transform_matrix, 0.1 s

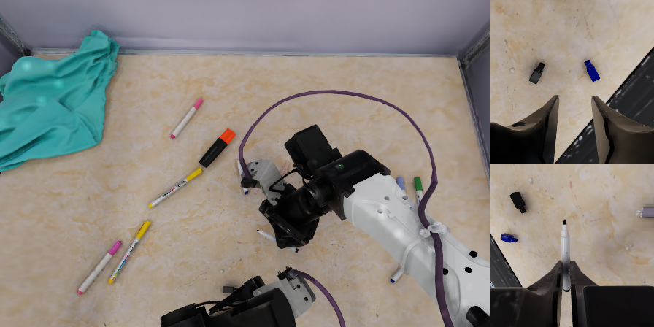R 266 -80 81, -18 53 -83, 81 -40 -43, 8. L 129 -12 89, 19 -35 -92, -85 -53 3, 34. Camera 163 -17 747, 36 1 -93, 1 -100 -1
right matrix: 0.561 0.808 -0.180 0.266 0.746 -0.398 0.534 -0.080 0.360 -0.434 -0.826 0.081; gripper: 0.008
left matrix: 0.494 -0.848 0.191 0.129 -0.772 -0.529 -0.353 -0.012 0.400 0.027 -0.916 0.089; gripper: 0.034

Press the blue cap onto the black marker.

right gripper: 0.000
left matrix: 0.689 -0.657 0.306 0.122 -0.602 -0.754 -0.262 -0.021 0.403 -0.003 -0.915 0.085
